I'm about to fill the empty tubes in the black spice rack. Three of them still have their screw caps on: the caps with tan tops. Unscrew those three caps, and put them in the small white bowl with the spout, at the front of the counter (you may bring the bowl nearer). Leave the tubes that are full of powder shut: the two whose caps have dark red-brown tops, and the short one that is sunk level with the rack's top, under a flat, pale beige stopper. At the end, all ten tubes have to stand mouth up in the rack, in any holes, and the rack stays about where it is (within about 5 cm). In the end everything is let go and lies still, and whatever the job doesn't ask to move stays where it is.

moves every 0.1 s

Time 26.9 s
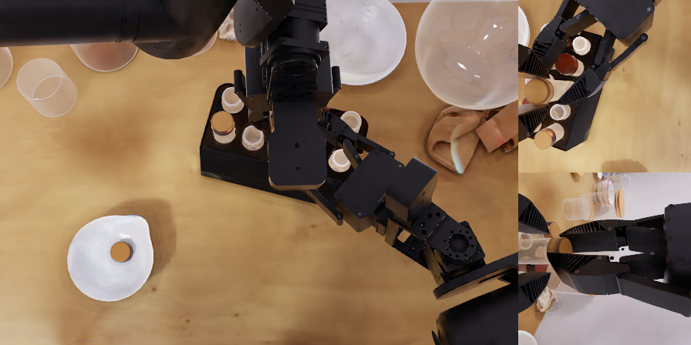C576 R506677309425517564565500576042e580644192 L508671309500600499400500501028e432579287

R491502507 L499499504501519500490
R497502504500499500460 L498499504501509500490e502507500
R500501502500499500460 L499499503e499509499
R501500501500500500468 L500499502
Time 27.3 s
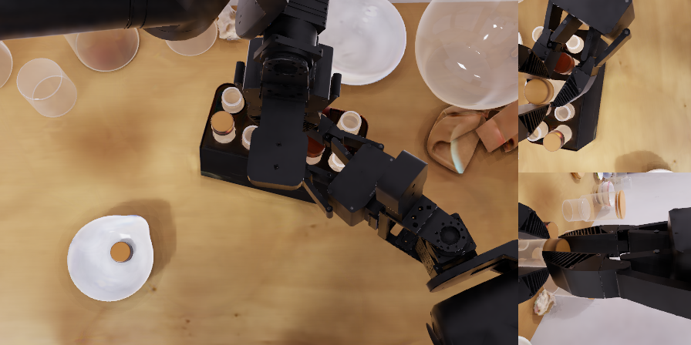C576 R505678310424518563564500577028e580644194 L508671310500600500401500513028e433580287

R501499501500500500473e505499503 L499499502
R501499501500500500473e505499503 L499499503
R501499501501500500473 L499499503
L499499502
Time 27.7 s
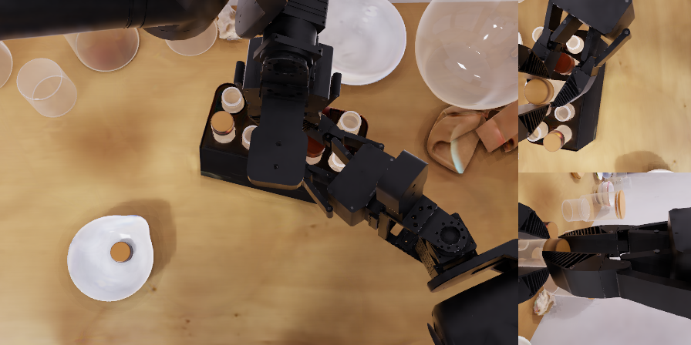C576 R505678310424518563564500577028e581644195 L508671310500600500401500513028e433580287

L499499502
L499500502
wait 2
L499500501500486500490
L499500501500472500490
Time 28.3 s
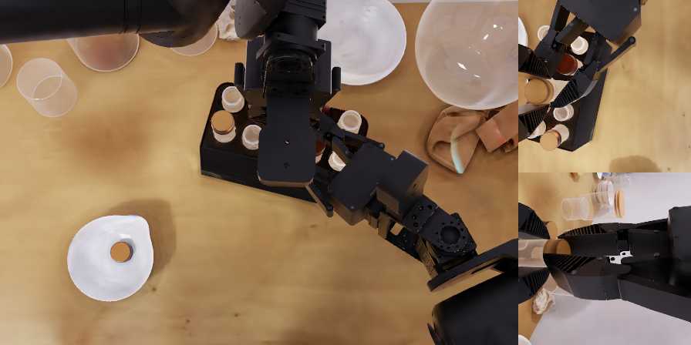C576 R505678311425517563564500577028e581644195 L508671310501600500400501499028e432581286

L499500500500460501490
L499499499500454501490e488521495
L499499499500451500490e494525495
L499499498500451499490
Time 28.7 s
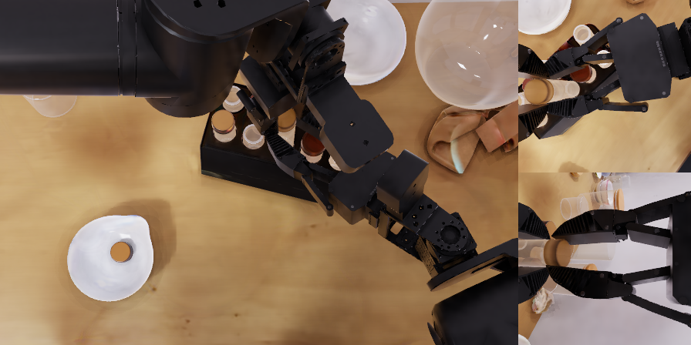C576 R505678311425517564564500577028e581644195 L507670310500600500416500445028e428587285

L499498498500451500490
R500502499 L500497498500450500490
R501503499 L501495498500457500490
R501503499 L501494499500463499490
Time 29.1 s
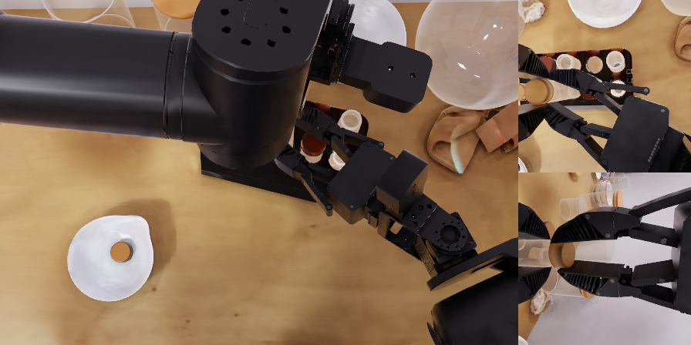C576 R505677311424516563564499577028e581644195 L507668310499600500476500403028e435594285

R501503499 L502491499500480499490
R501504499 L502487499500495500490
R500503499 L502491499
R500503499 L503496498
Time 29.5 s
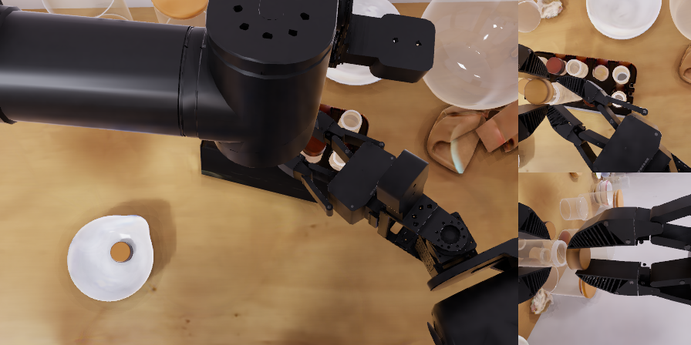C576 R505677311424517563564499577028e581644195 L506665311500600501487501401028e438594285

R500502499 L503500497
L503500497
L502500498
hold
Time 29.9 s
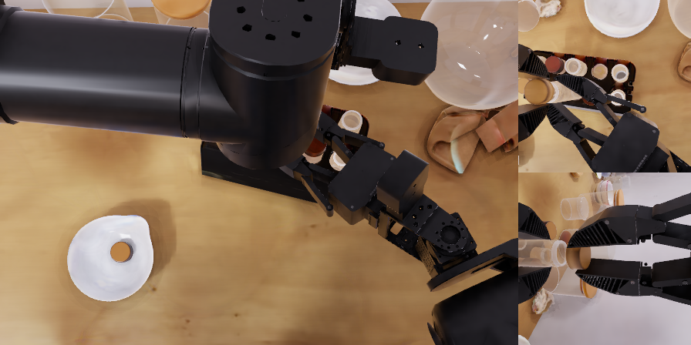C576 R505678311424517563564500577028e581644195 L507665310500600500487500401028e437594285

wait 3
L493500495500501500490
L486499490500503500490
L469505479500507500490
L458510469500511500490
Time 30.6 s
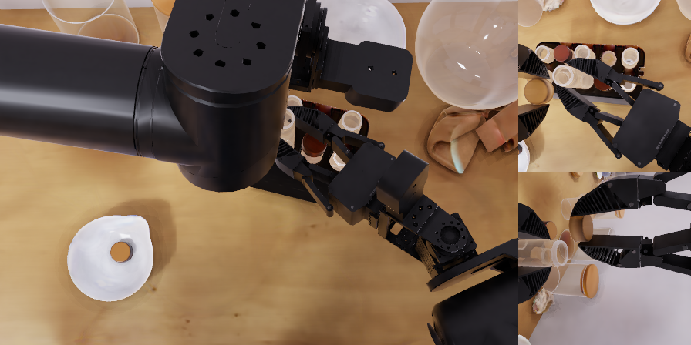C576 R505678311425517563564500577028e581644195 L499666304500600500479500402028e428594283

L450522462500514500490
L449530459500516500490
L449537458499516500490
L451538460499515500490
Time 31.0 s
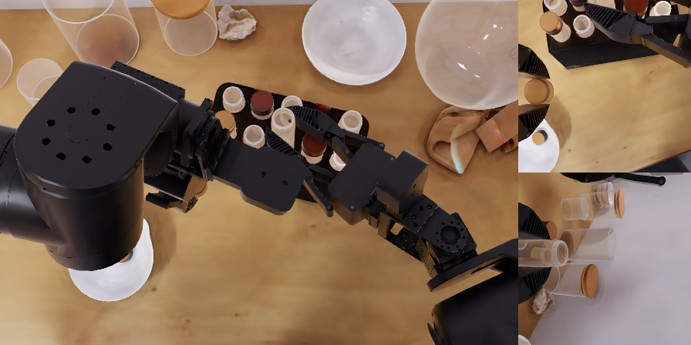C576 R505678311425517563564500577028e581644195 L479678290501600501458502409028e405596274

L452540461498513501490
L454542462498513501490
L456542464499512501490
L455540465499511501490
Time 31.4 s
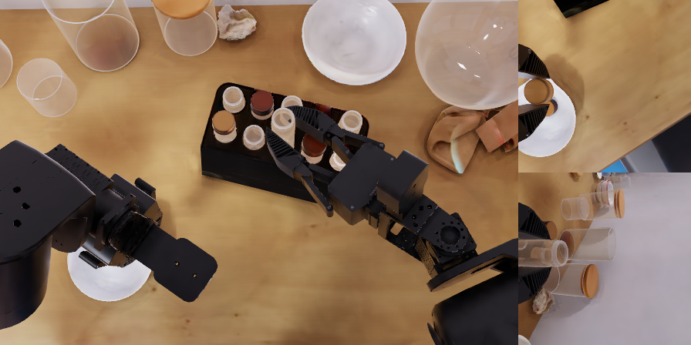C576 R505678311425517563564500577028e581644195 L461694276501600501441501419028e390596261

L467529474499508501490
L476519483499504501490
L489509495
L494504499
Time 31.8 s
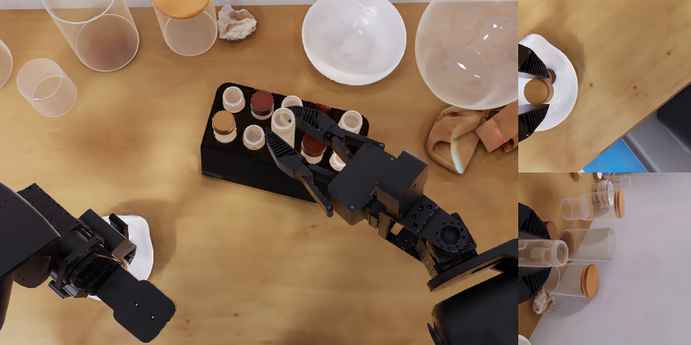C576 R505678311425517563564500577028e581644195 L453701270500600500436500423028e384595255

L499501502
hold
L499500502
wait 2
L499504500
L499507500
L499514498
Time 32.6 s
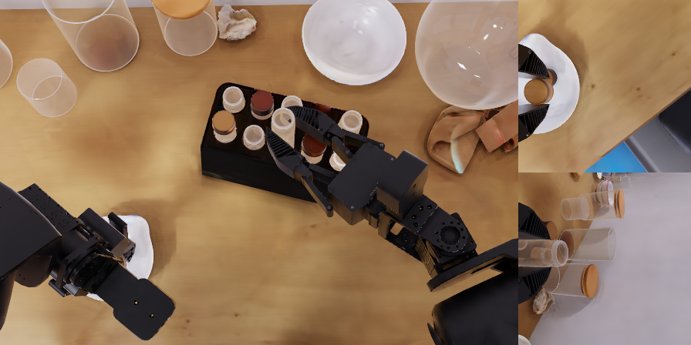C576 R505678311425517563564500577028e581644195 L453703271500600501437500423028e384596255

L499520496
L499517495
L499512496
L500506498499501500514
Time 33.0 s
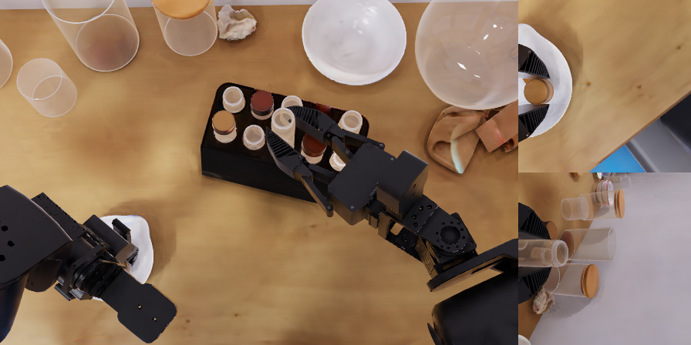C576 R505678311425517563564500577028e581644195 L453708270500600500437500423028e386599255

L500502498499501500511
L500500499500500500509
hold
hold
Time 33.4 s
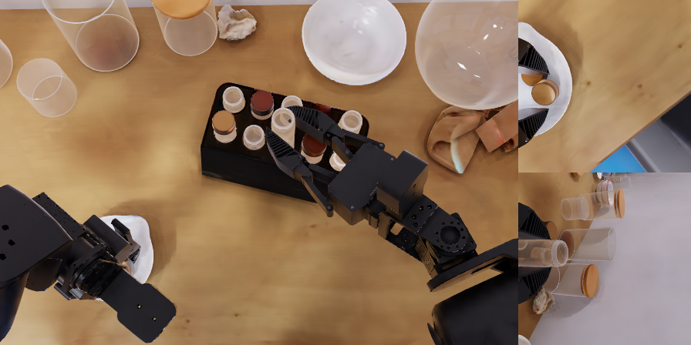C576 R505678311425517563564500577028e581644195 L453709270500600500436500423038e386599256

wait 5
L503492501
L505484503
L517467514501498499500
L527453523501495499500
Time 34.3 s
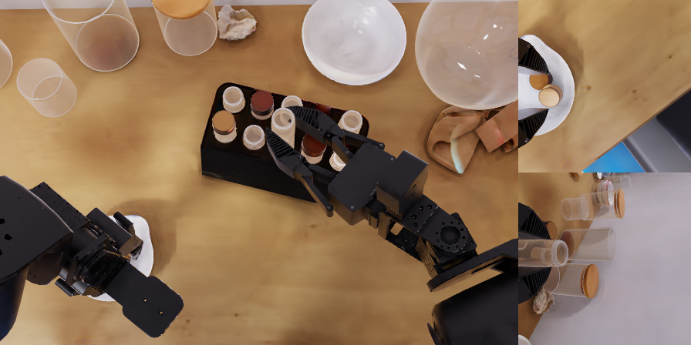C576 R505678311425517563564500577028e581644195 L456700271499600499439499421038e387597258

L541445533502494499500
L548444538503493499500
L551444540504492498500
L551445539503492498500e539496533
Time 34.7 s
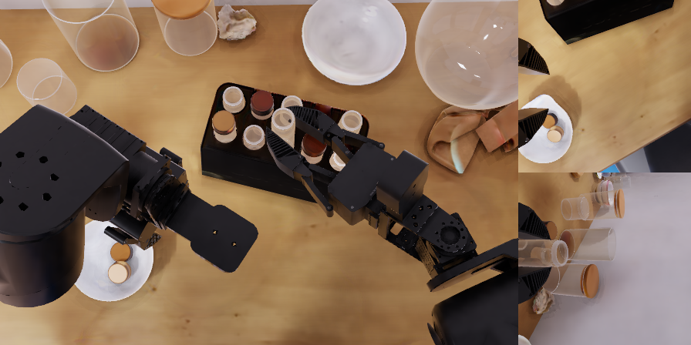C576 R505678311425517563564500577028e581644195 L474678284499600501448500415038e400594271

L552455541502491498500
L554464543503490498500
L554475543502490498500
L555482544502490498500
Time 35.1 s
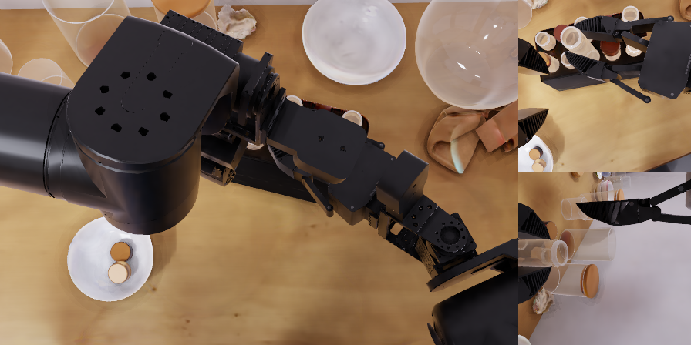C576 R505678311425517563564500577028e581644195 L496666300501600503459504409038e420593281

L543494537502491499500
L534502528501493500500
L517513515500496500500
L507518506
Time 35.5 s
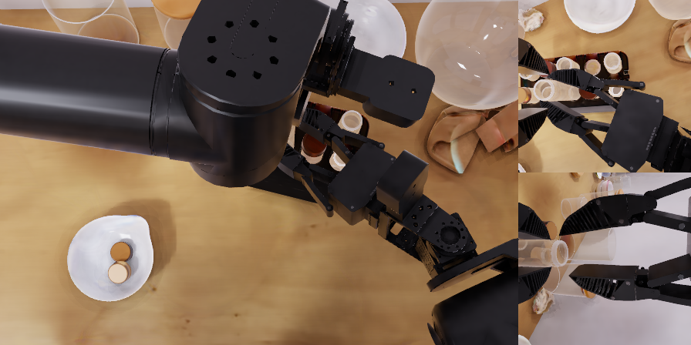C576 R505678311425517563564500577028e581644195 L507667309502600505466506406038e433595284

L501516501
L500510500
L501504500500500500462
L500502501500500500462
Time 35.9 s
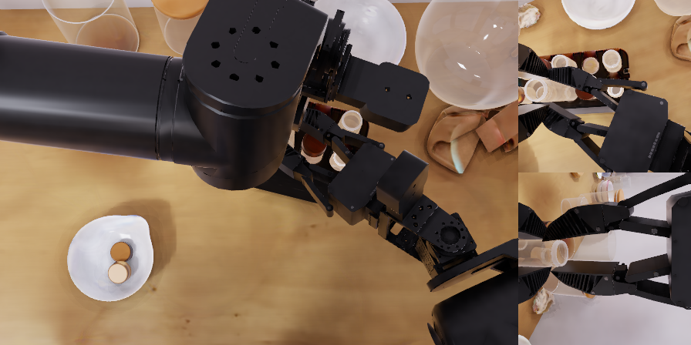C576 R505678311425517563564500577028e581644195 L507671310502600505466505406026e433597284

L500501501500500500472
L500501500500500500478
L500501500500500500478
L500501500500500500478
R500499500500500500515
R500499500500500500515
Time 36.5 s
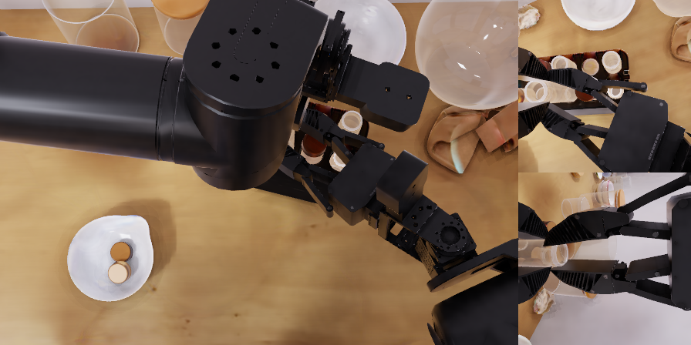C576 R505678311425517563564500577032e582644195 L508671310502600505466506406023e434598284

R505499497500500500514
R509498494500500500506
R519495486
R527492479
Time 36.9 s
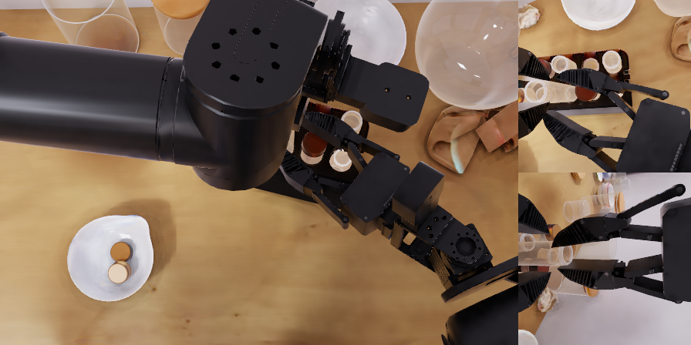C576 R510677306424517563564500577041e585641191 L507671310502600505466506406023e434598284

R533490475 L500505499
R534487474 L501511499
R525488480 L501523499
R517492487 L501530498
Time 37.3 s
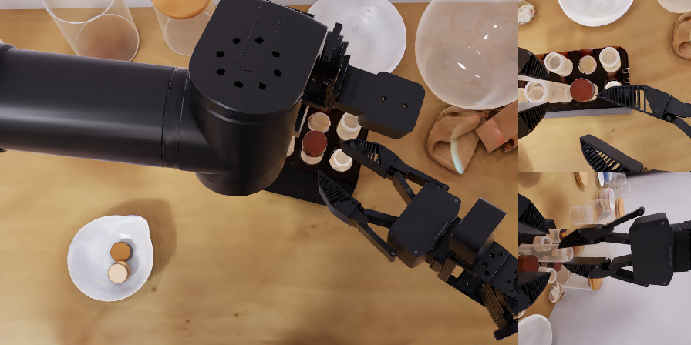C576 R521673297425517563564500577041e592634182 L508677310502600506466506406023e434601283

R508495494 L501530498
R503498498 L501526498
L501518499
L500511500
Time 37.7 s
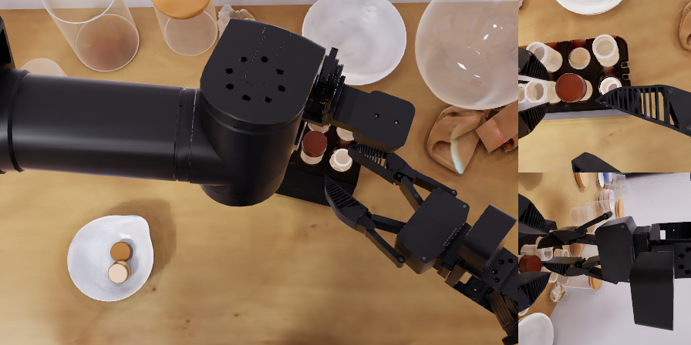C576 R522673296425518563564500577041e593633181 L508686309502600505466506406023e435606281

L500504500499500500514
L500501500500500500511
L500500500500500500509e500505498
Le500505498
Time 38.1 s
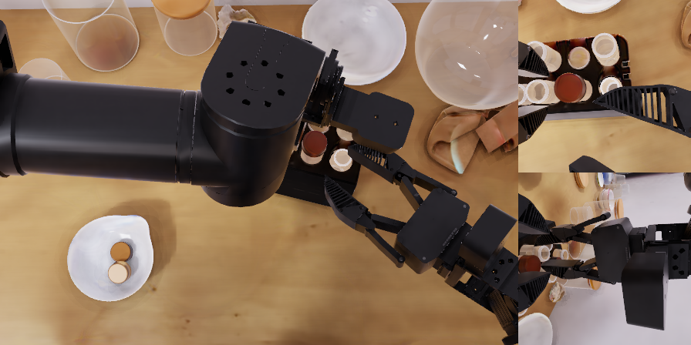C576 R522672296424517563564500577041e593633181 L508687309501600506466506406032e435607280

hold
hold
L500499502
hold
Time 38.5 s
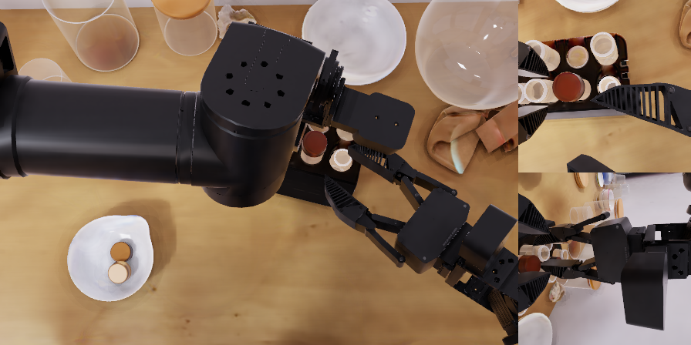C576 R522672296424517563564500577041e593633181 L508687309502600505466505406032e435608280

hold
hold
hold
R497500501 L500495500
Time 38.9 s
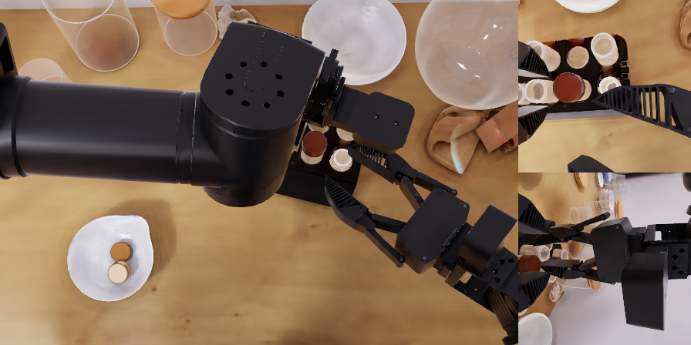C576 R522672296424517563564500577041e593633181 L508687309502600505466505406032e435607280

R494500501500501500500 L500489500
R486500502500503500500 L497482501500508500500
R480499502500505500500 L493478502500516501500
R476498502500505501500 L483485505500532502506
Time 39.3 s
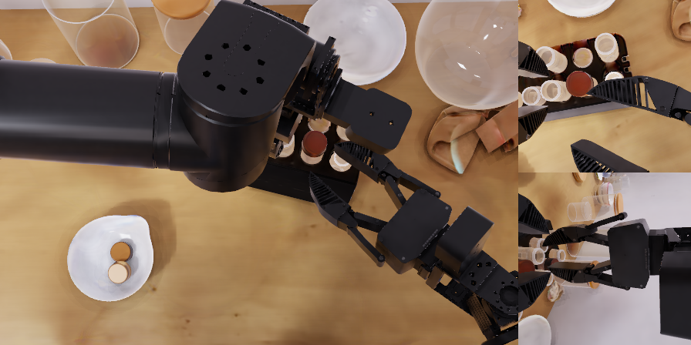C576 R518672297427518567567499574041e590634180 L507681310502600504456505410032e432603281

R476498502500505501500 L477493506500545502506
R476499502499505500500 L472499507500546503500
R484498501 L479500506500531503500
R484497502500502501500 L481501507500530502500
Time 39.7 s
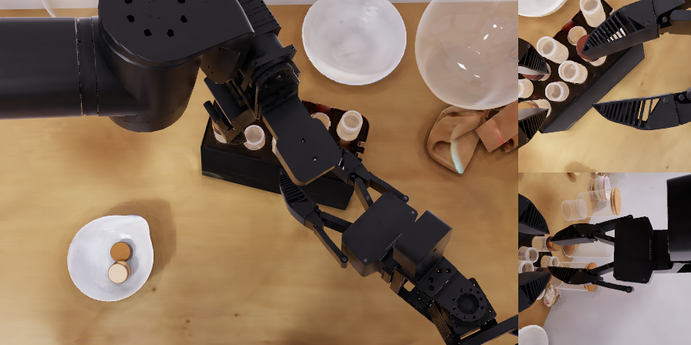C576 R510672298432518571572500569041e584637179 L499679311502600502411502454038e420593282

R490500503 L487501504499524501500
R485499501500503501500 L479500508499530502500e495494500
R483500503500505500500 L480500506500538501500e501493502
R485500500e498503504 L483500507500528501500
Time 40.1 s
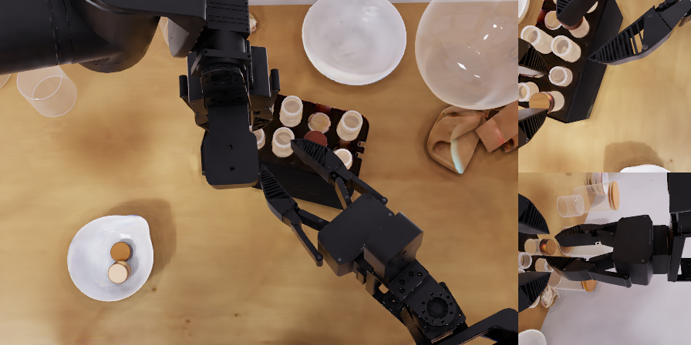C576 R504672299436517574576500565041e580638178 L492680313501600501400501497038e419590282

R491499501e505502507 L487500506500517502500
R493500501501501499500 L492501502499517501500
R494500500 L495501502499510500500
R496501500 L498500502
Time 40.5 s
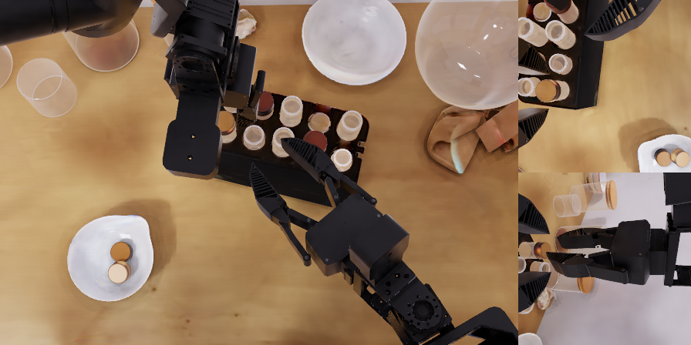C576 R502671299437517575576500564041e580639179 L489680314500600500401501515038e421588283

hold
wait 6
L500504500
L500508499
L500514499
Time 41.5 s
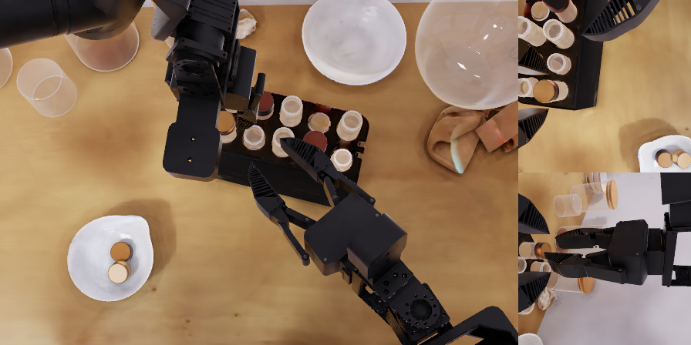C576 R502671299437517575577500564041e580639180 L489681314501600500401501515038e421588283

L500517500
L499513501
L499508501
L499504501501500501462
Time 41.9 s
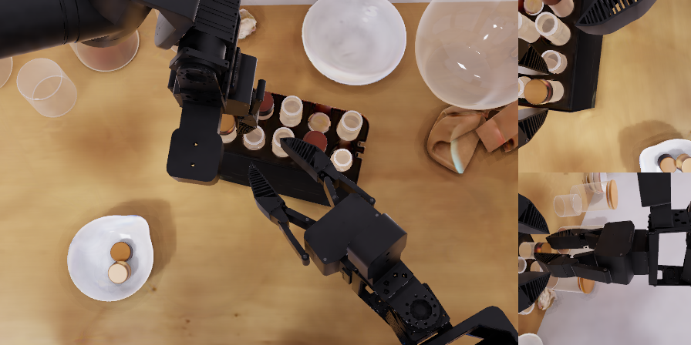C576 R502671299437517575577500564041e580639180 L489686314500600500401500515034e422590283

L500503500500500501462
L500501499500500500471
L499501500500500500473
L499501499500500500473
L500501499500500500473
L500501500
L500497500
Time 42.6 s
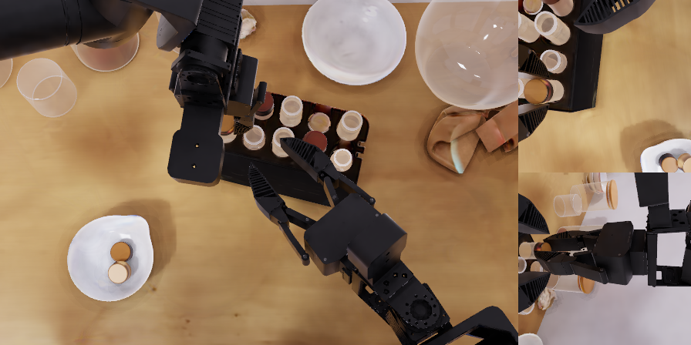C576 R502671299437517575577500564041e580639180 L489686314500600500401500516028e422590283

L500492499
R497502503 L500481500
R493505506e502505512 L500472501
R485509514e497510521 L501468503
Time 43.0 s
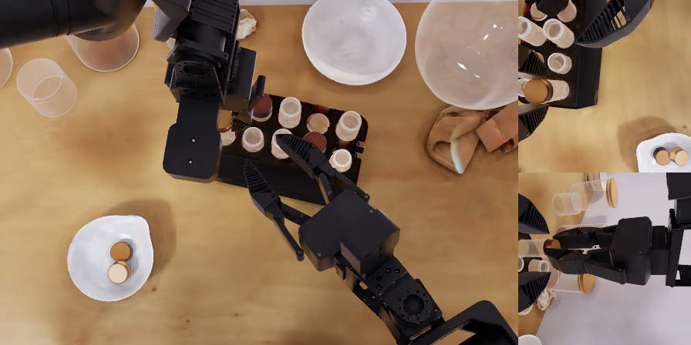C576 R500673301437517576577499564041e579640183 L489679313500600500401500515028e421587283

R478513519 L501468503
R476511522 L501476502
R478509522 L501483502
R482505521e495509528 L501491501
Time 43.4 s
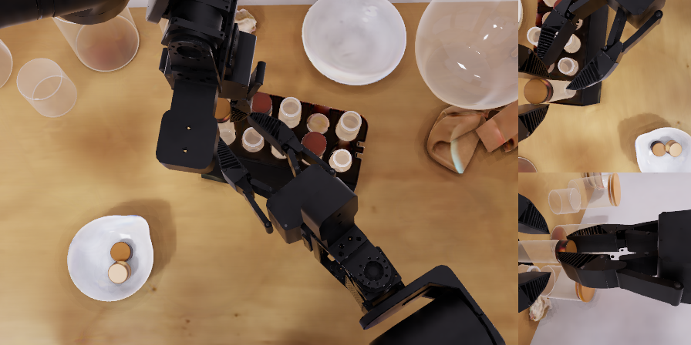C576 R491677310437517576577500564041e573645192 L489671313500600500401500516028e419584283

R484504519e500507529 L501495502e499503499
R488502512 L501497502e499504499
R492502507 L501498501
R497501504499499500460 L501498502
